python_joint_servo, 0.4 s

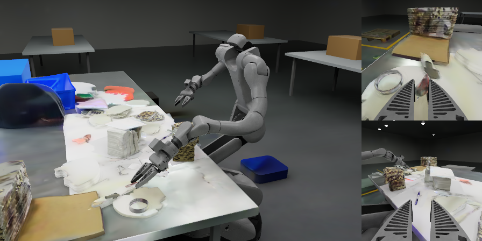R joints -155 -44 40 -102 54 36 59, 232 -355 147, 68 68 -28, 71 -71 -1, 46. L joints 58 34 5 -93 -50 41 27, 718 428 65, 81 21 -54, 25 -97 1, 33. Camera 965 1685 821, -32 -88 -34, -94 34 0
right.servo_j([-2.699, -0.762, 0.706, -1.777, 0.945, 0.632, 1.028])
right.gripper.move(0.046)
left.servo_j([1.007, 0.593, 0.090, -1.618, -0.874, 0.723, 0.476])
left.gripper.move(0.033)

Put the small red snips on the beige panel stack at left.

left.servo_j([0.979, 0.567, 0.099, -1.507, -0.790, 0.664, 0.390])
left.gripper.move(0.030)
